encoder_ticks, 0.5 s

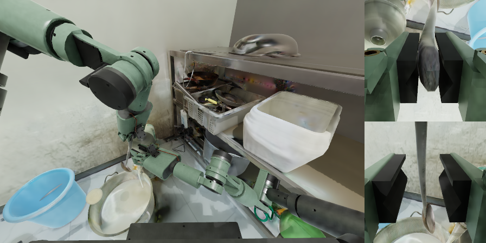R joints 139 -103 -129 -111 7 67 28, 441 190 739, 55 81 -18, 81 -57 -8, 25. L joints -49 80 11 -109 -120 95 26, 452 204 804, 35 41 -84, -75 66 1, 11. Torso joints 223. Base. Camera 102 -3 1123, 81 1 -58, -1 -100 -2
3628,875,585,789,2133,2809,2372,25,1486,2961,2173,811,681,3132,2342,11,223,0,0,2048

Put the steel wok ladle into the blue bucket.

3682,877,569,839,2151,2804,2406,26,1486,2961,2173,811,681,3132,2342,0,223,0,0,2048
